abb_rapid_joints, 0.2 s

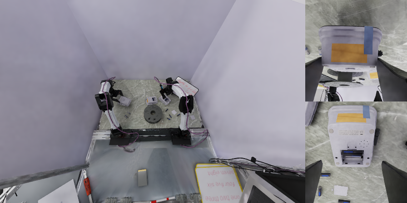R joints 16 120 103 -56 -10 -28, 425 -172 102, 23 25 -94, 71 -70 -2, 96. L joints 16 124 105 -78 9 -58, 373 357 94, -7 -19 -98, 96 -27 -2, 85. Camera -160 12 972, 50 -3 -87, 1 -100 3
T_ROB_R: MoveAbsJ [15.6,120.4,103.3,-56.2,-10.3,-27.8], vmax, fine, tool0;
T_ROB_R: g_MoveTo 95.6;
T_ROB_L: MoveAbsJ [16.4,124.2,105.4,-78.3,8.9,-58.2], vmax, fine, tool0;
T_ROB_L: g_MoveTo 85.0;

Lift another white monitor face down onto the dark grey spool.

T_ROB_R: g_MoveTo 96.2;
T_ROB_L: MoveAbsJ [16.3,124.8,99.3,-70.2,9.8,-57.6], vmax, fine, tool0;
T_ROB_L: g_MoveTo 43.8;
